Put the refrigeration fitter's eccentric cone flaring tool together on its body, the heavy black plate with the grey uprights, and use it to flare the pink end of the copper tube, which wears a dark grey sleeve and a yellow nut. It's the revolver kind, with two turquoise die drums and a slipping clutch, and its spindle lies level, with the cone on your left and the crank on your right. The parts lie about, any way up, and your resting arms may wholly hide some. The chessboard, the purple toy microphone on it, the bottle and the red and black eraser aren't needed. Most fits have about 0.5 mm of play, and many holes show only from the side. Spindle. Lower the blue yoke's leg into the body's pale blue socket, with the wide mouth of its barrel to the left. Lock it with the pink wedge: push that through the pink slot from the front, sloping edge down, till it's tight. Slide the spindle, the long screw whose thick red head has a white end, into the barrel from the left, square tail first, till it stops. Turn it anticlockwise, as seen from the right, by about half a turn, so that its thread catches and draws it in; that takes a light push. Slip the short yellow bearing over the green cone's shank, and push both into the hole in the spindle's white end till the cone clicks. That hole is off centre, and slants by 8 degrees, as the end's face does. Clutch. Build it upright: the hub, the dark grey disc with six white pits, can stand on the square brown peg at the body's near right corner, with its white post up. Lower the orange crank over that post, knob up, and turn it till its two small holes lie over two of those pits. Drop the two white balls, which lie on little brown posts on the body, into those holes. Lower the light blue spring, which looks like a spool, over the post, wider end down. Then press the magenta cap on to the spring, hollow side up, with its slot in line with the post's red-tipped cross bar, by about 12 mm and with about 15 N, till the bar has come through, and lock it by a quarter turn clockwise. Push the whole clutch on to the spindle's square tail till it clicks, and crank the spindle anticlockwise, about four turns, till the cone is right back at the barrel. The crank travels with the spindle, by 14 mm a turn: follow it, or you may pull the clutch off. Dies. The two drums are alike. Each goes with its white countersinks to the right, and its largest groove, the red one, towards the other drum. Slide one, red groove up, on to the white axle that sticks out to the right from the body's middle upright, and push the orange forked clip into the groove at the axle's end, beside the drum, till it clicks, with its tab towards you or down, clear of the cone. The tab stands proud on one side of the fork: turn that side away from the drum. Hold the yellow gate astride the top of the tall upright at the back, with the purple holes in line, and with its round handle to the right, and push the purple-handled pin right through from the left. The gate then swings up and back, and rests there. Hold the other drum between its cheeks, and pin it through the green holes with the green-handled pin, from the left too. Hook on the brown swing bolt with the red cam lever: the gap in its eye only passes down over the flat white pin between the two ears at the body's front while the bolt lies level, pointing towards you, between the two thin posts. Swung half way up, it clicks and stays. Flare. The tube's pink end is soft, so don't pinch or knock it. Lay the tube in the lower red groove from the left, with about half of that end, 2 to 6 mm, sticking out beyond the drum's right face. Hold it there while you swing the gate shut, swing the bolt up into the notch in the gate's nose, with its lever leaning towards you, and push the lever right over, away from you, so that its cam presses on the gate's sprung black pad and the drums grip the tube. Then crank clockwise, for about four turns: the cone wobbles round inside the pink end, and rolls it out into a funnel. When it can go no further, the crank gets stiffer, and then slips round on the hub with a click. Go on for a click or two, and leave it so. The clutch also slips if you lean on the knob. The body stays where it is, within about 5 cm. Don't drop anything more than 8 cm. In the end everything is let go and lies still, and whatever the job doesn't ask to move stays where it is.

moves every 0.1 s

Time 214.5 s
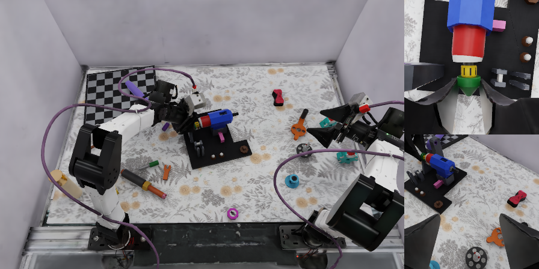C559 R581682369423508563564500577080 L487718387570567526535499406029

L499498504
L500498504
L500498503
L501497503
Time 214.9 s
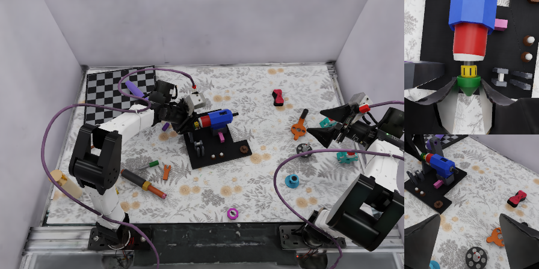C559 R581682369423508563564500577080 L486718387569567526536499407029

L501497503
L501497503
L502497502
L503496502504500500490
L503496502505500500490
L503496502506500500490
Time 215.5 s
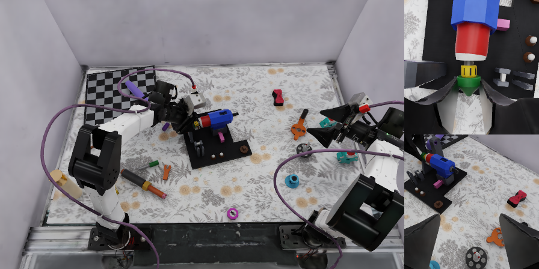C559 R581682369423508563564500577080 L486718388569567528537501407029

L503496502504500500490
L503496502503501500490
L503497501
L503497500
L503497500
L503497500
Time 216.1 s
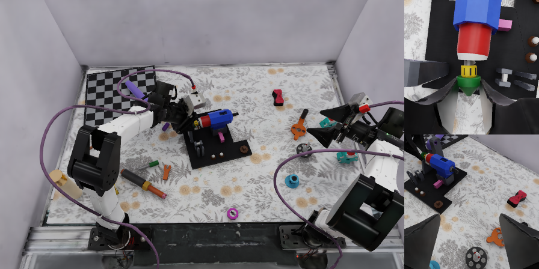C559 R581682369423508563564500577080 L486718388569566530538503407029

L503497500
L502498501
L500498502
L500498502
L500498502
L500499502
L500499501
L500498501
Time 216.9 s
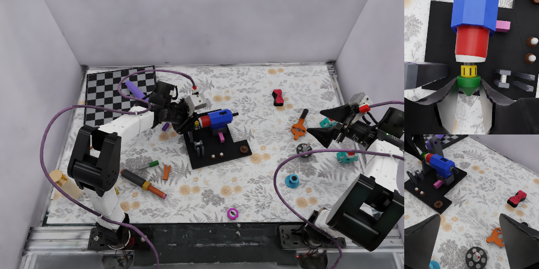C559 R581682369423508563564500577080 L486718388569566529537503407029

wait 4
L501498502501500500490
L502498502502500500490
L503498502
L505498502
L507498503
L509499503501500499490
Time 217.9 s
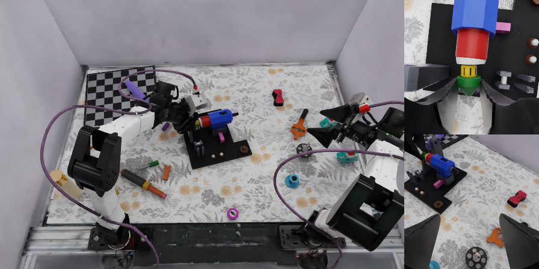C559 R581682369423508563564500577080 L487717388569566530536505407029

L511498505
L512500505
L514498506501500498490
L516497505500501497490
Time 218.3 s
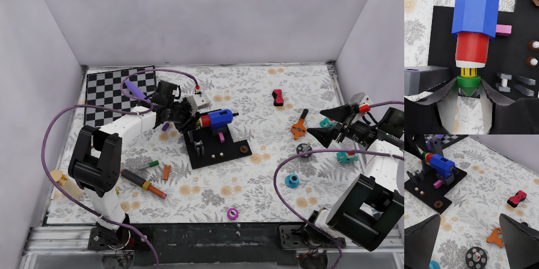C559 R581682369423508563564500577080 L488717389568566531537507407029

L518496505500502496490
L519495505500502495490
L520493505501503494490
L522492506502504493490
